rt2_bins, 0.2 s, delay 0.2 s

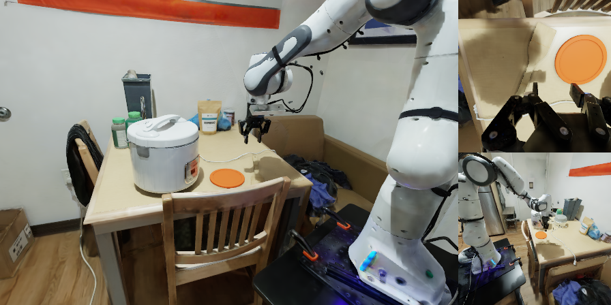R 558 -51 171, 1 -3 -100, 38 93 -2, 53. Camera -56 621 521, 68 -60 -41, -64 -77 6

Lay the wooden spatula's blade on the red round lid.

0 129 116 116 128 130 115 90
